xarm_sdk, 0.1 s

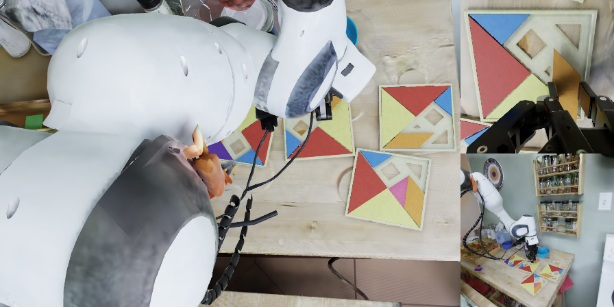R 495 -165 29, 0 -1 -100, 100 9 0, 29. Camera 144 -205 856, 28 24 -93, 7 -97 -23
arm.set_servo_cartesian([495.2, -165.1, 29.4, -179.9, 0.7, 95.0])
arm.set_gripper_position(277)

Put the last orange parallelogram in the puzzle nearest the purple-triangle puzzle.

arm.set_servo_cartesian([505.9, -165.4, 28.4, -179.9, -0.1, 95.2])
arm.set_gripper_position(180)
